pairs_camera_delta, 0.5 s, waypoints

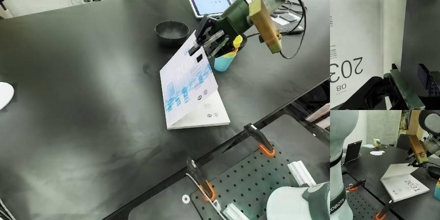R 94 -164 476, -68 49 55, -73 -33 -60, 36. Camera 472, 3 -58 -81

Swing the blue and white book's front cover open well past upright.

position x=-75 y=-10 z=-39 rotation rx=+1.2 ry=+4.3 rz=-2.4 grip=-1
